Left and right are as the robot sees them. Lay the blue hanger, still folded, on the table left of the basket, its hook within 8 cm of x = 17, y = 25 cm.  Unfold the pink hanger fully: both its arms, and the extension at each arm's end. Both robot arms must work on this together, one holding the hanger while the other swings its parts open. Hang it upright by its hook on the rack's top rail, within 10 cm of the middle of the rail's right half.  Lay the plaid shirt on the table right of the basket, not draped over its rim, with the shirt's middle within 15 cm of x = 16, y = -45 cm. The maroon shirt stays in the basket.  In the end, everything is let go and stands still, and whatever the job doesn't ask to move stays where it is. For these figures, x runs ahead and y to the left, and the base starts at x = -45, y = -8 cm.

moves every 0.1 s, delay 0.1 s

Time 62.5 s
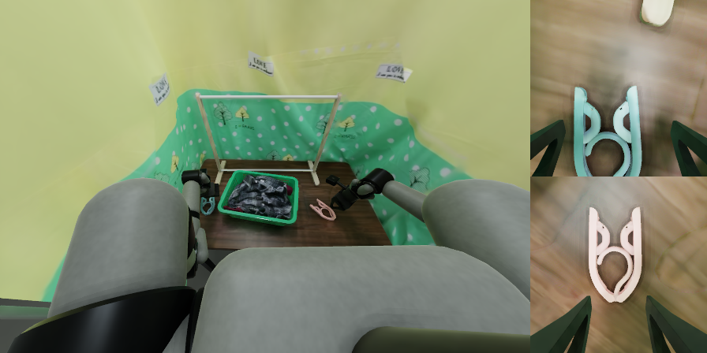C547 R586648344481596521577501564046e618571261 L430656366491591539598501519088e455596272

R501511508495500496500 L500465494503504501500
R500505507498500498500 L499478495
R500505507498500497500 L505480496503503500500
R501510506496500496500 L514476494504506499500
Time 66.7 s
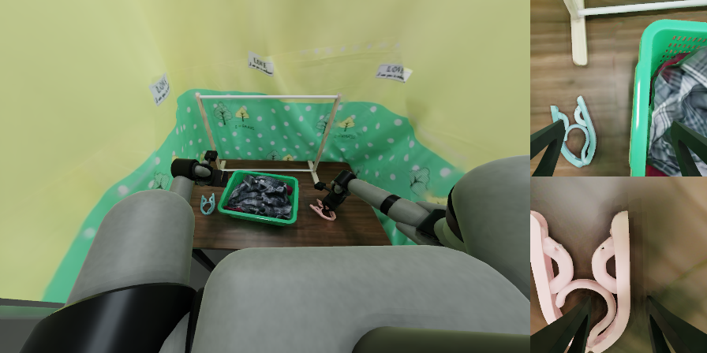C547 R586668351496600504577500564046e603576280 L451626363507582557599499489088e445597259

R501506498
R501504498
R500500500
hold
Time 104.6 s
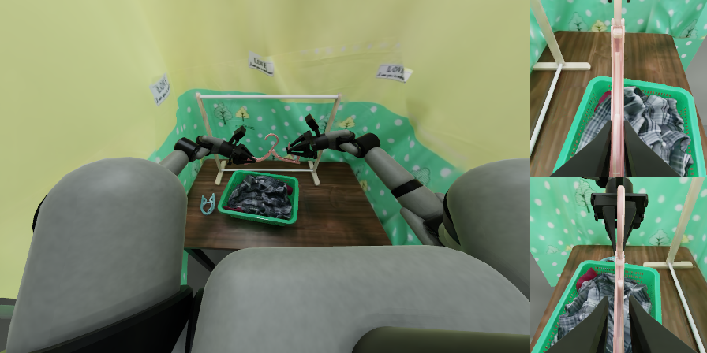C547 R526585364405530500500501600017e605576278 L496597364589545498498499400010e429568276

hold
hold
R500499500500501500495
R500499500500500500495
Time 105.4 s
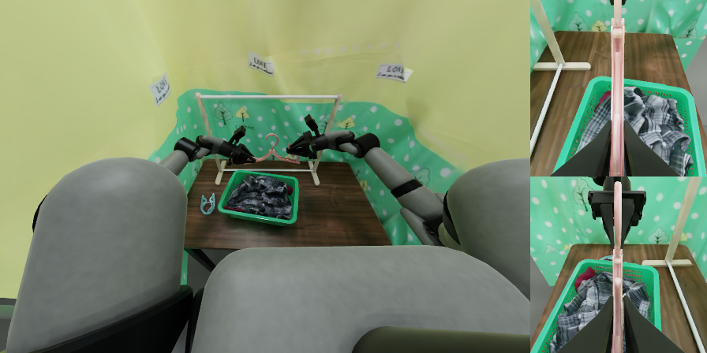C547 R526585364405531501501501600007e605576279 L496597364589545498499499400010e429568276

R500499500500500500495
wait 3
R500499500500500500509
hold
hold
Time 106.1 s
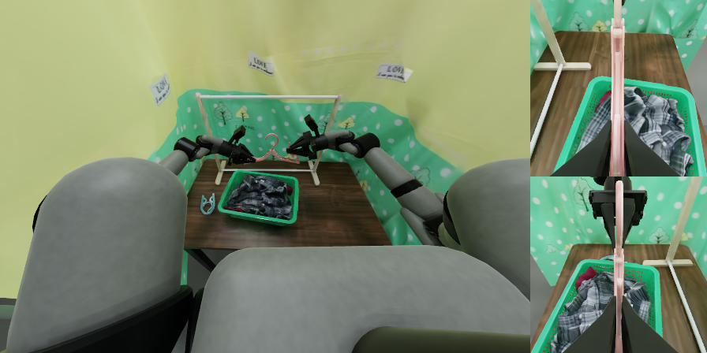C547 R526585364405531501501501600004e605576279 L495597364589545498499499400010e429568276

hold
R512496499500500494500
R523492498500500488500
R532493499500500484500
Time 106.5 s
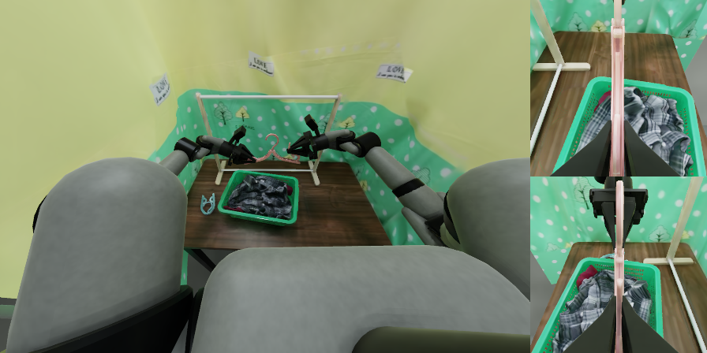C547 R527585363406535500501502600004e606574278 L496597364589545498498499400010e429568276

R537497502500500483500 L498498503
R536506502499501482500 L497498502
R534508501499501483500 L499498502
R532511501500501483500 L499498501
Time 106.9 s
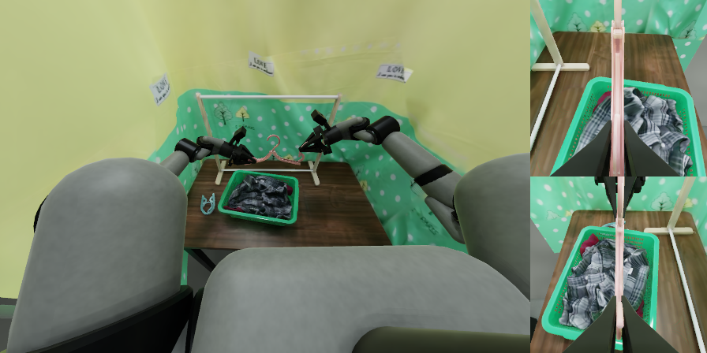C547 R539584363416554500500501600004e612565278 L496598364589545498498498400010e429569276

R530515500500500484500
R526518499499500489500
R524520500499501493500
R518518500500501504500
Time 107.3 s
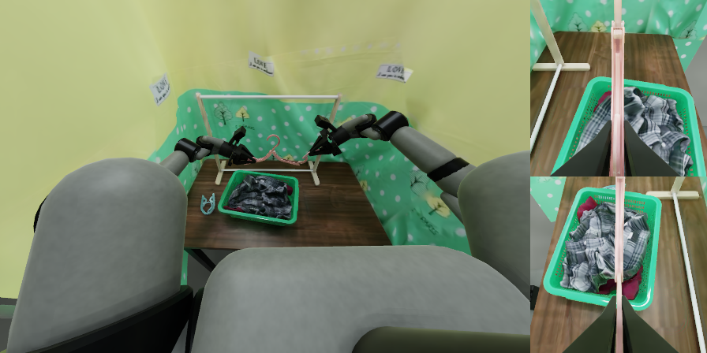C547 R549590363426568500500501600004e615560277 L496597364589545498498499400010e429569276

R513516500500501513500
R509517498498501518500
R506515499499501519500
R502512499500501519500
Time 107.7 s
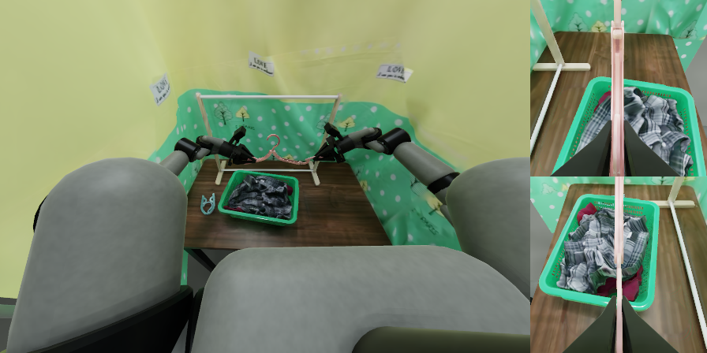C547 R554596363416554500501501600004e615566274 L496597364589545498498499400009e429569276

R501512499500501519500e491520496
R500512499500500520500
R500512500500500520500
R498513499499501519500
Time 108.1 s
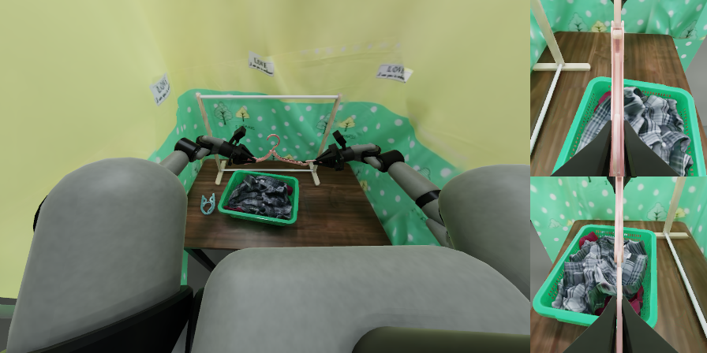C547 R554600363405530500501500600004e611575272 L496597364589545498498499400009e429569276

R498511499500501519500
R497510500500500520500
R496511500500500520500e480513509
R495510500500501518500e482508510
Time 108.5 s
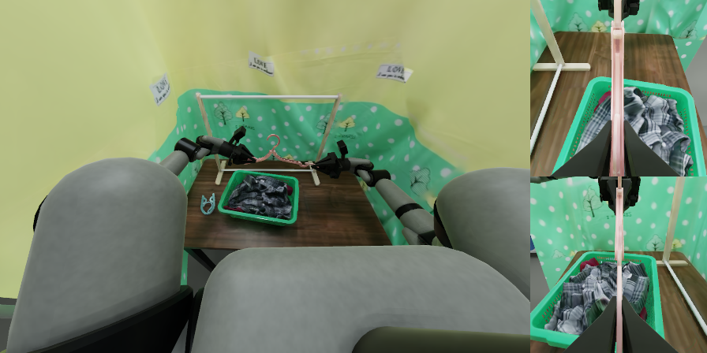C547 R554605363400503501501501600004e602584274 L496597364589545498498499400009e429569276

R496507500500501515500
R498502502501500512500
R498501502501500511500
R497501502501501511500
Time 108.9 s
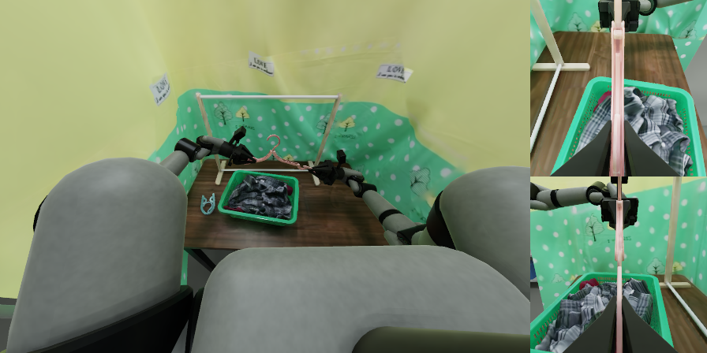C547 R552609363401483501500502600004e595587277 L496597364589545498498498400010e429569276

R497501502501501511500e500497512
R499500503501500508500
R502499504502500504500
R501503501 L501504500
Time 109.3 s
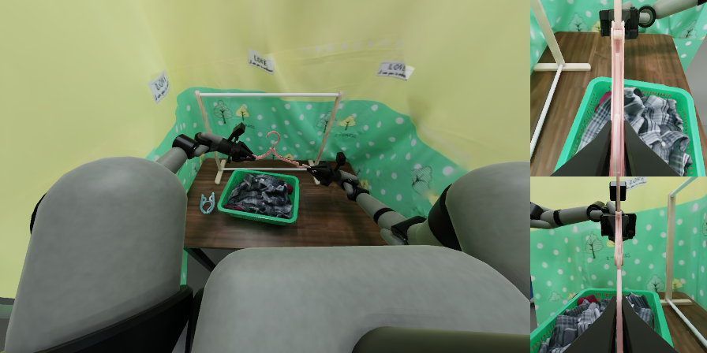C546 R543608365405470500500502600004e587586283 L488595366589545499499499400010e422568277

R502502500 L501502499
R502500500
R502500500
hold
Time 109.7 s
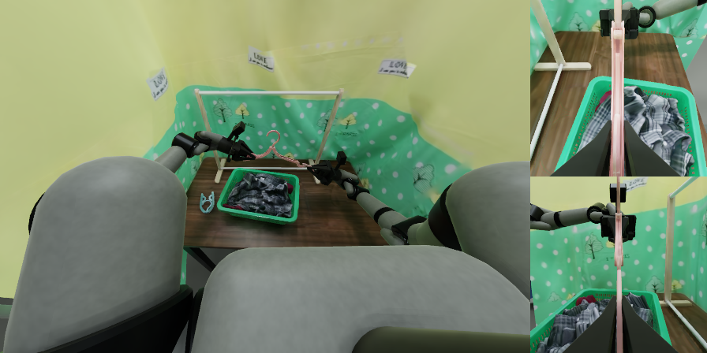C546 R544604365405469502502501600004e587584282 L489592366589545498498499400010e422565279

hold
hold
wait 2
R501501501500500500519
R500501501500500500519
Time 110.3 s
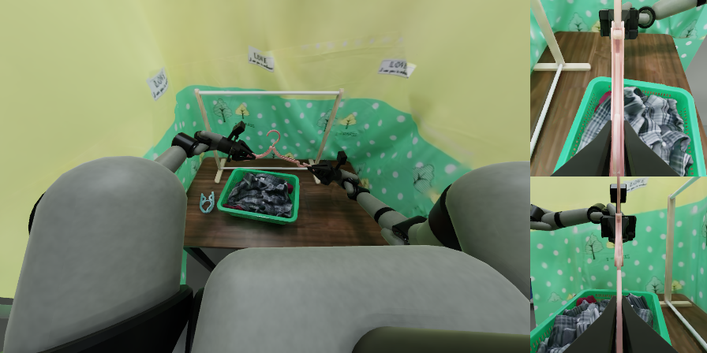C546 R544604365405469502502501600007e587583282 L490591366589545497498499400009e422565279

R500501500500500500512
hold
R499502499
R499502500
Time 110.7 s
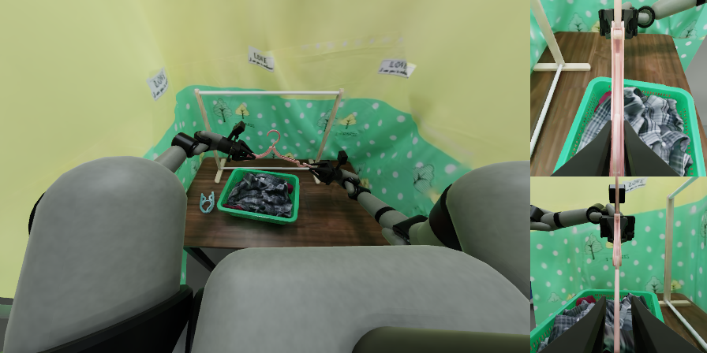C546 R545604365405469502502501600021e588583282 L489591366589545497498499400009e422565278

hold
hold
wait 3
R492498500500500491500
R485495500500500483500
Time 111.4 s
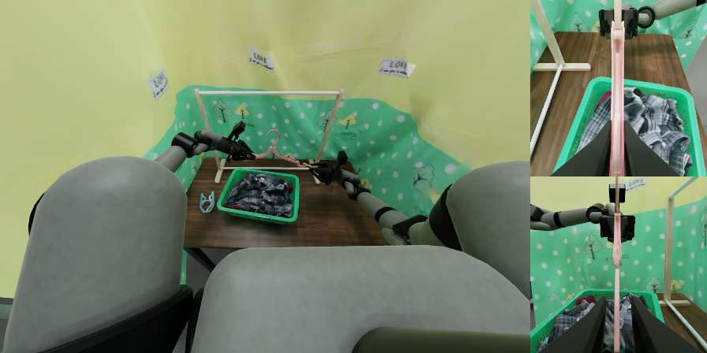C546 R544604365404471503502502600021e589582282 L489591366589545497498499400010e422565278

R484491500501499479500
R488493501500500479500
R486494501499500479500
R485495500499500479500
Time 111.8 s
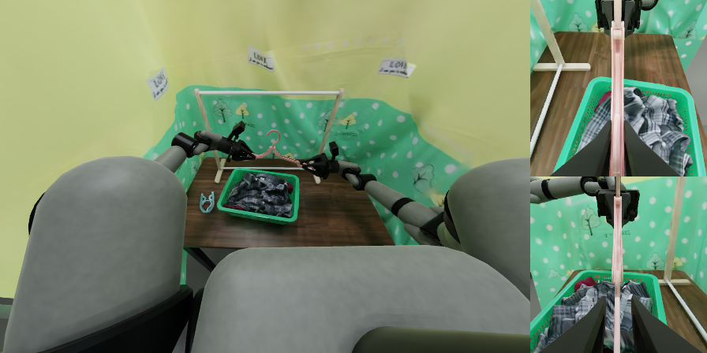C546 R536600365400496502502501600021e598574280 L489591366589545497498499400010e422565278

R486494501500500478500
R486492502501499478500
R487492502501499481500
R489493502501500484500
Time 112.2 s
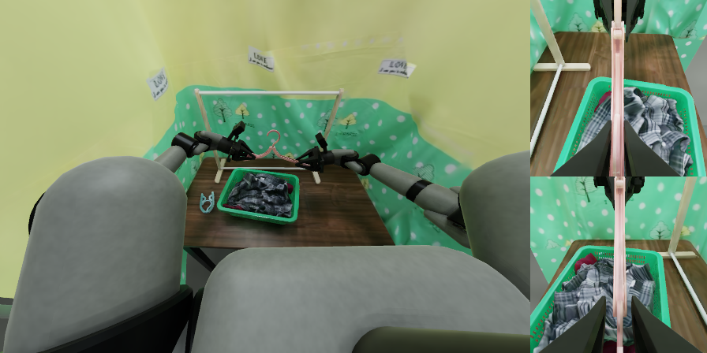C546 R529597365403524501501502600021e604562281 L489591366589545497498499400010e422565278

R492497501500500486500
R497500501500500492500
R498499501501501494500
R497501500500501492500
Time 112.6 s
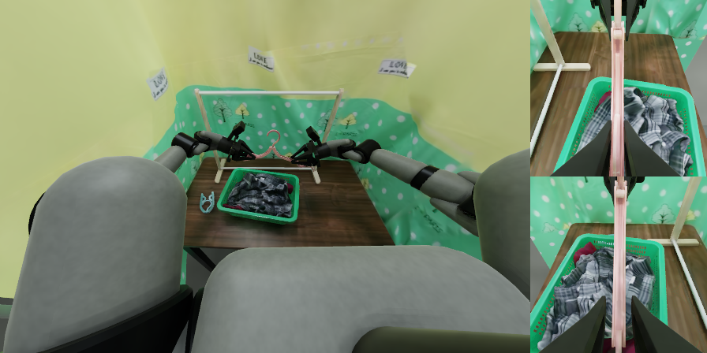C546 R525595365408538501501501600021e605555283 L489591366589545497498499400010e422565278

R494499500500500491500
R495496503501500492500
R494497502501500492500
R495500500501500493500
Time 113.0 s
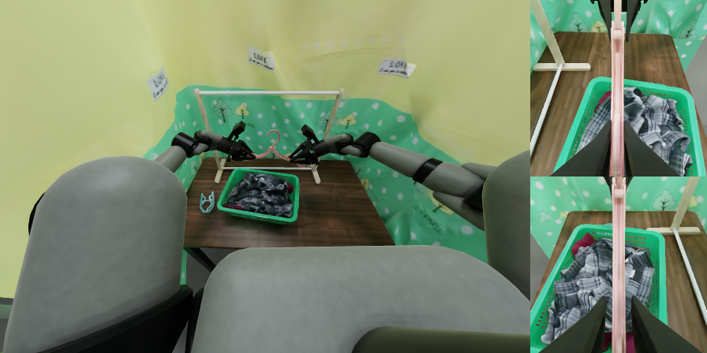C546 R524595365412548501502502600021e605552284 L489591366589545497498499400010e422565278

R496500500501499496479
R499501501501500499479
R500502500500500499491
R500503500500500499491
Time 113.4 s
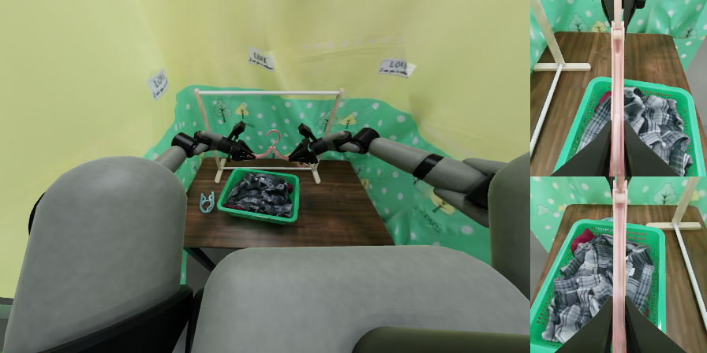C546 R523594365414551501502501600010e605550285 L489591366589545497498499400009e422565278

R500503500500500499491
R500503500
R500502500
R500502500
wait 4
L500500500500500500514
L500500500500500500511
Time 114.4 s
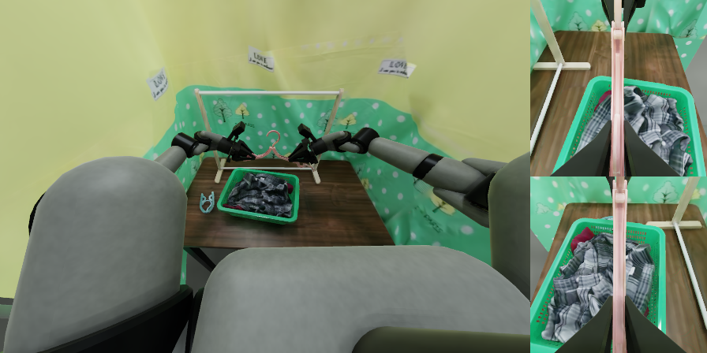C546 R523594365415552501502501600010e605550285 L489592366589545497498499400010e422565278

L501501500500500500508
hold
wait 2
R512499502500498501491 L512499501501498507500
R526498505500497500491 L524497502501497514500
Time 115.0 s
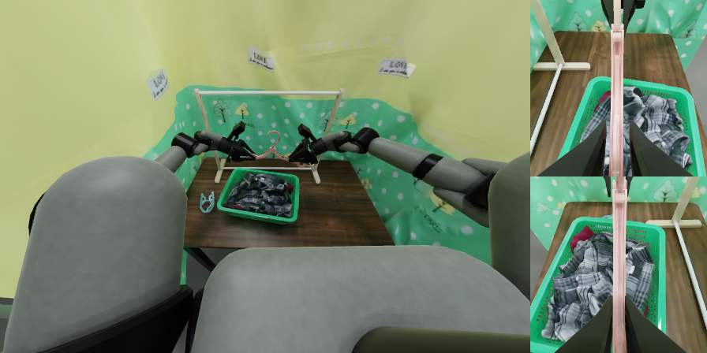C546 R523594365415552500501501600010e605550285 L490592366588547498499498400019e422564279

R535498509501498500491 L531492502502497517500
R536499508501497499491 L529490505502496517500
R523502504 L518494504502498510500
R519502503 L516495504502499509500
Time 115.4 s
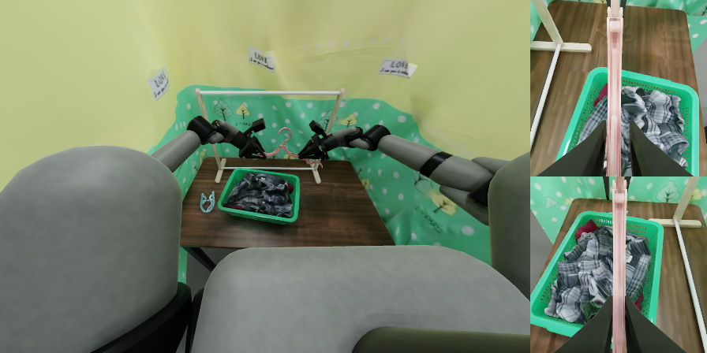C546 R534593368415552497496500600010e605549284 L501589366577564501502498400019e423558284

R520500503500498500491 L517498503501498511500
R523500505 L520496503501498510500
R514502503 L513493504502499505500
R510502501500499499491 L509497503502499505500
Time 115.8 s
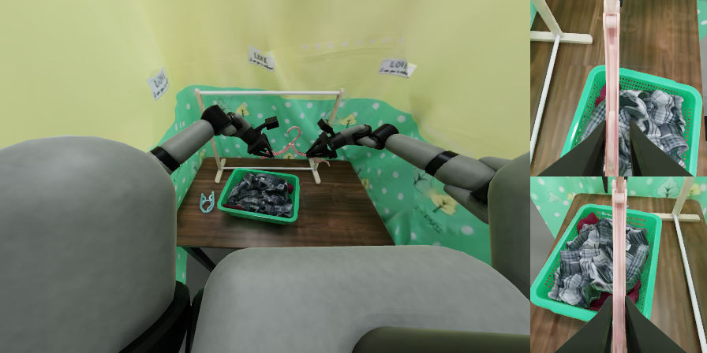C546 R541592369415552495495501600010e606549284 L507588366568574502505498400019e427554289

R512501502 L509501502501498506500
R513501503501499500491 L511499502501499505500
R509500502 L509496503501499504500
R507501502 L507499503501499504500
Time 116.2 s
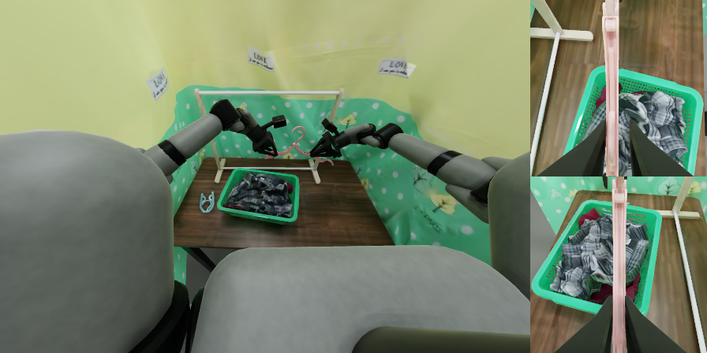C546 R545592370415553494493500600010e606549284 L510587366563578503506499400019e430552292

R508502501500499500491 L506501503501499505500
R509502501 L506501503500498505500
R507502502 L505500503501498504500
R504503501 L503500503
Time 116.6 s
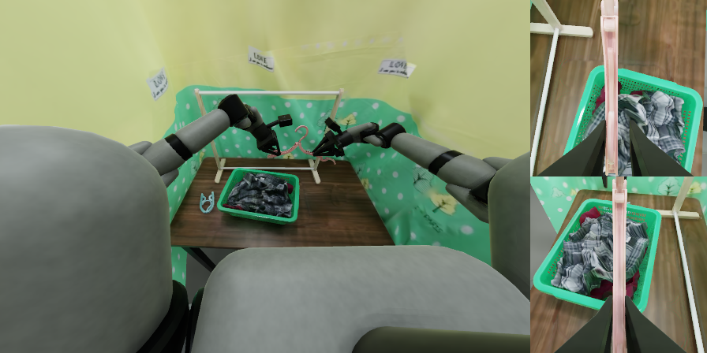C546 R548591370415552493492500600010e606549285 L513587366558581503507499400019e432550294

R501502500 L500502502
R501502500 L500502502
R501502500 L499503502
R501502500 L499503502
R501502500 L499503502
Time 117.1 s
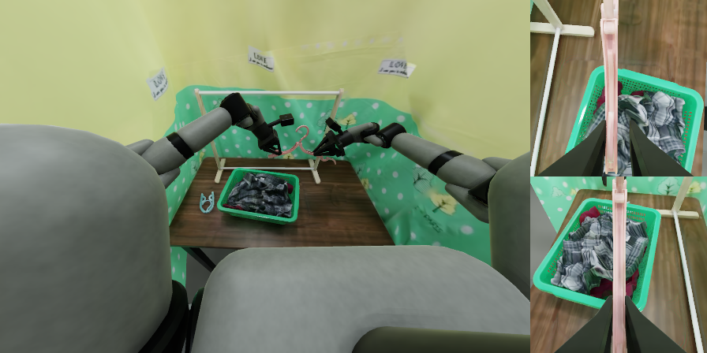C546 R548591371415552493492500600010e605549285 L514586366557582504508500400019e433550295

R501502499 L500502502
hold
hold
L499502500
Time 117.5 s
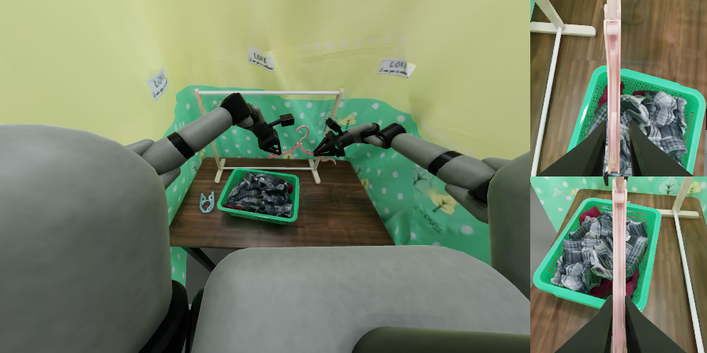C546 R548592370415552493492500600010e605549285 L514587367557582505508500400019e433549295

L499502500
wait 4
L498499501499501502500
L497498502499502503500
L498496502499501502495
L502497499500501500495
L503500497499501500495
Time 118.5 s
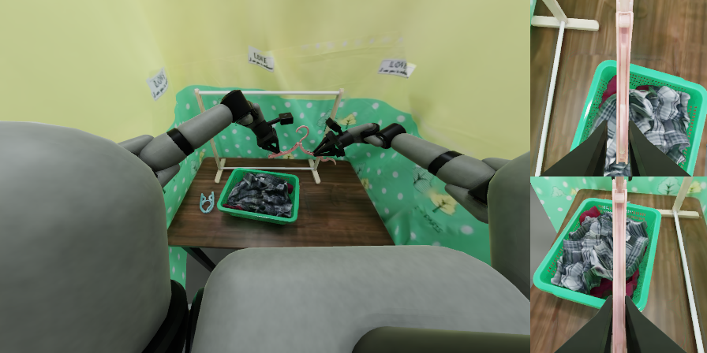C546 R548592370415552493492500600010e605549285 L512586369554584505508501400016e433547296

L501501498499501500495
L502501498499501500495
L502500498499501500495
L501500499500501500495
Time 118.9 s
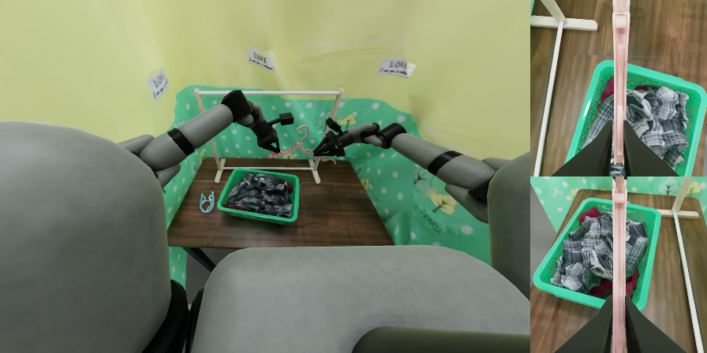C546 R548592371415552493492500600010e605549285 L512586368554584505508500400007e434547296

R499502500 L500500500500501500495
R499502500
hold
hold
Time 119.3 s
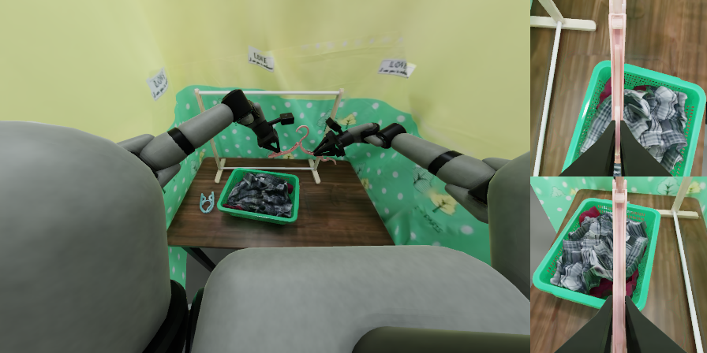C546 R548592371415552493492500600010e605549285 L512586368554584504508500400004e434547296

L500501500500500500508
hold
hold
hold
L499499500501500492500
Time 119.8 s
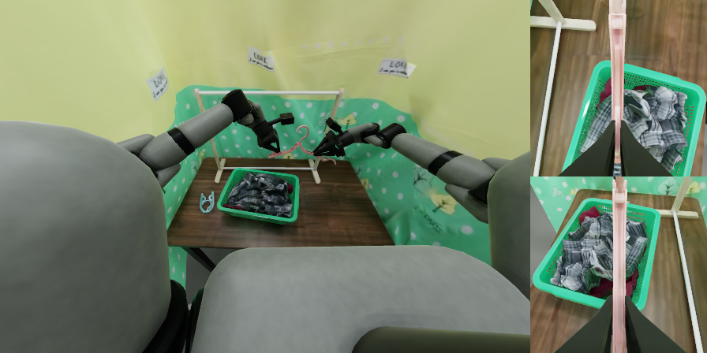C546 R548592371415552493492500600010e605549285 L512586368554584504507500400004e433548296

L497497501501500485500
L496498499501500482500
R499502499 L496501498501499483500
L496501498501499482500
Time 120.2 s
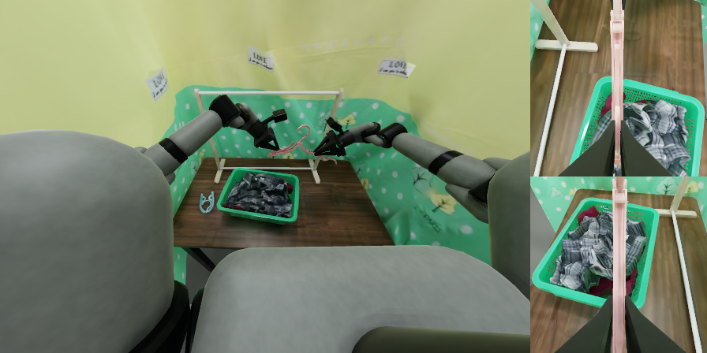C546 R549591371415552494493500600010e605549285 L512583368569572505506500400004e430554292

L496501499501499482500
L496502498501499482500
L496501499501499482500
L496501499501499482500
